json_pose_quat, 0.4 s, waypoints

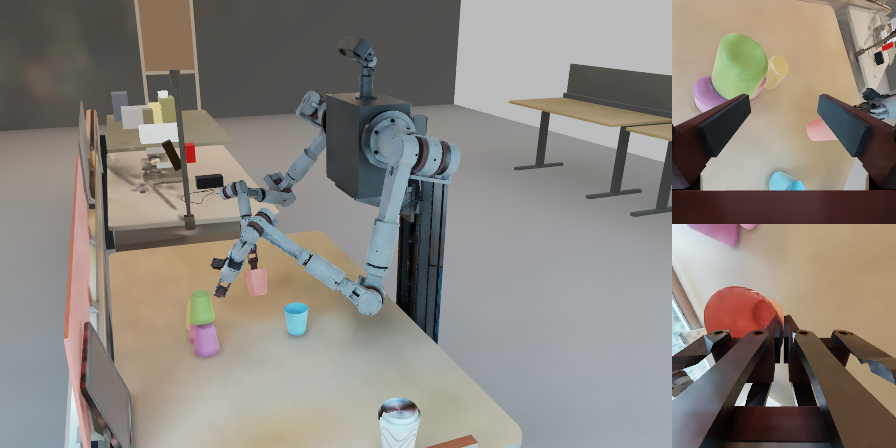R 403 -97 118, 3 57 -82, -16 -81 -57, 2. L 543 74 192, 14 -69 -71, -48 -68 56, 71. Base. Head 0 50. Camera 806 1665 956, -34 -87 -34, -93 37 0
{"right": {"position": [0.403, -0.097, 0.118], "rotation": [0.301, -0.950, 0.082, 0.010], "gripper": 0.002}, "left": {"position": [0.543, 0.074, 0.192], "rotation": [0.345, 0.902, -0.206, 0.156], "gripper": 0.071}, "base": [0.000, 0.000, 0.000], "head": [0.000, 0.874]}

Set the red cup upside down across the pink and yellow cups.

{"right": {"position": [0.415, -0.059, 0.131], "rotation": [0.491, -0.867, 0.077, 0.029], "gripper": 0.000}, "left": {"position": [0.499, 0.082, 0.187], "rotation": [0.522, 0.837, -0.073, 0.146], "gripper": 0.072}, "head": [0.000, 0.871]}
